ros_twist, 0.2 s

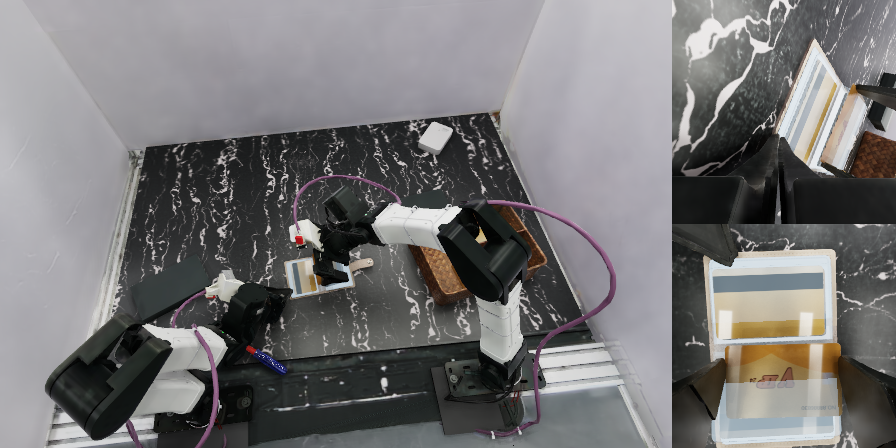R 287 40 37, -5 71 -70, 100 9 2, 85. L 238 129 15, 78 -26 -57, 44 -42 79, 0. Camera -143 26 891, 54 -4 -84, -10 -99 -2

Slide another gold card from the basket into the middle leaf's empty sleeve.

right_twist: {linear: {x: 0.005, y: -0.023, z: 0.001}, angular: {x: 0.00, y: 0.00, z: 0.00}}
right_gripper: {position: 0.081}
left_twist: {linear: {x: 0.000, y: 0.000, z: 0.000}, angular: {x: 0.00, y: 0.00, z: 0.00}}
left_gripper: {position: 0.000}
